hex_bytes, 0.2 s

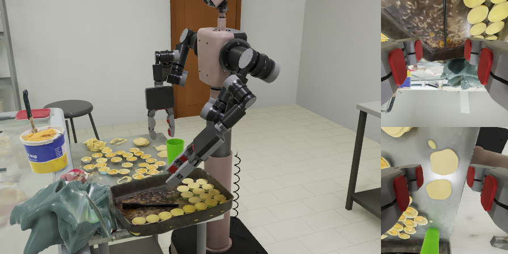R -150 774 1973, 5 99 -14, 92 1 40, 85. L -77 708 1377, -69 72 -2, 3 0 -100, 82. Base. Camera 845, 0 34 94, 100 0 0

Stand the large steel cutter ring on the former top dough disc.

8047F87FF800800800332800800800800800800342800800800
